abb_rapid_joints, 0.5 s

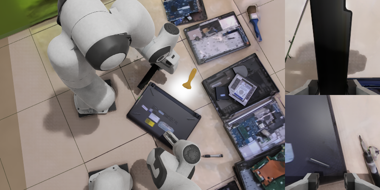R joints -13 15 22 -160 -39 171 63, 331 -115 58, -2 0 -100, 49 -87 -1, 34. L joints 36 7 -17 -157 -11 148 31, 315 317 85, -23 -22 -95, 67 -74 1, 35. Camera 178 21 1123, 3 15 -99, 98 -22 0
T_ROB_R: MoveAbsJ [-12.7,15.1,22.2,-159.9,-38.7,171.0,62.9], vmax, fine, tool0;
T_ROB_R: g_MoveTo 34.0;
T_ROB_L: MoveAbsJ [35.8,7.5,-17.3,-157.4,-10.7,147.5,31.1], vmax, fine, tool0;
T_ROB_L: g_MoveTo 34.5;

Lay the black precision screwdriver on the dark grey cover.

T_ROB_R: MoveAbsJ [-24.3,15.7,20.7,-159.9,-45.7,172.3,38.2], vmax, fine, tool0;
T_ROB_R: g_MoveTo 36.9;
T_ROB_L: MoveAbsJ [35.2,7.0,-17.0,-157.8,-10.3,147.5,29.8], vmax, fine, tool0;
T_ROB_L: g_MoveTo 0.0;
